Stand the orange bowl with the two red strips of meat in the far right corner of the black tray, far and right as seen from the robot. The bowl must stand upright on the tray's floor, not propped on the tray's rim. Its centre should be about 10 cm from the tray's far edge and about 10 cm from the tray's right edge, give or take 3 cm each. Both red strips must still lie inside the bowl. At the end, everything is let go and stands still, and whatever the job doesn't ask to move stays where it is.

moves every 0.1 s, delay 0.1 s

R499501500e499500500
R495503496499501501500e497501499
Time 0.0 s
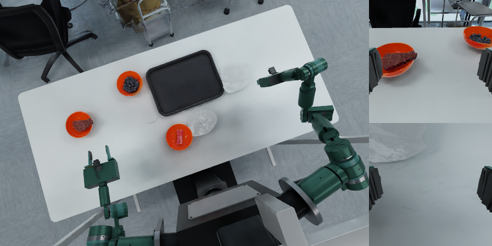C583 R607774336491597523595501531080e645752286 L394770248471536589595500531080e437750114

R489505494498503501500e495502498
R484507492497504502500e492502498
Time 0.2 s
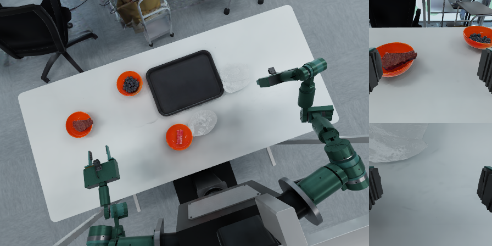C583 R604775335491597522596503529080e644752285 L394770248471536589595500531080e437750114

R479509489496504503500e490503497
R474510487496505503500e488503497
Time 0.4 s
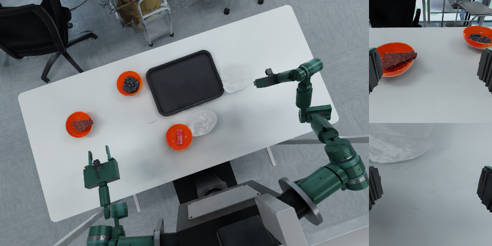C583 R599777333489597520597506525080e642753285 L394770248471536589595500531080e437750114

R469511485496506503500e486503497
R466512482495506503500e484503496
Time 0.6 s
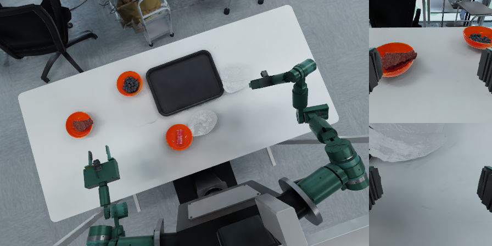C583 R592779330488598518598509520080e639753284 L394770248471536589595500531080e437750114

R463511479495506503500e483502496
R460511477495507503500e482502496
